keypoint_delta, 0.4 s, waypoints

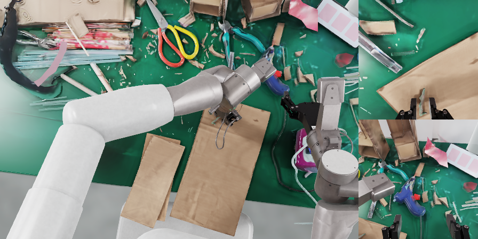R 290 949 313, -3 59 81, 100 1 2, 70. L 112 1107 308, 0 100 0, 66 0 -75, 19. Camera 1125, 0 97 26, 100 0 0

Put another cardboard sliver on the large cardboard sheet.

L499487500498500505504500498
